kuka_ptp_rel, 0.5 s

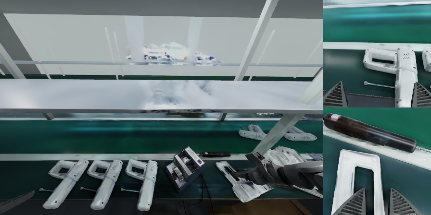R joints -103 -47 43 -128 30 -61 31, 325 -457 29, 43 12 -89, 33 -94 3, 40. L joints 124 9 -74 -133 -40 37 -37, 178 619 170, 69 15 -70, 12 -99 -10, 119. Base. Camera 44 25 665, 86 -1 -51, -1 -100 1

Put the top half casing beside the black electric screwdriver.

R: PTP_REL {A1 -5.36, A2 1.61, A3 12.28, A4 -6.73, A5 1.77, A6 -4.84, A7 5.36}
R: GRIP(40.8)
L: GRIP(120.0)
